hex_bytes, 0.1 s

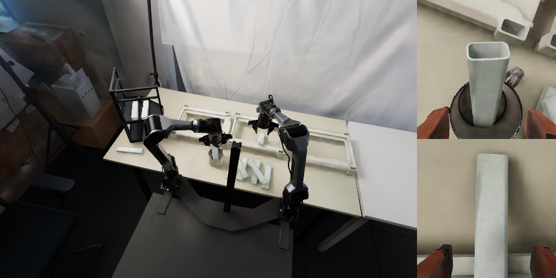R 311 933 873, 12 98 14, 97 -8 -24, 58. L 34 883 748, 4 92 38, 99 -7 9, 54. Camera 1048, 0 75 66, 100 0 0

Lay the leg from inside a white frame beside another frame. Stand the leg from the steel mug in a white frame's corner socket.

8017FC8477FD8137FE66B7FF8118548387E27D6778
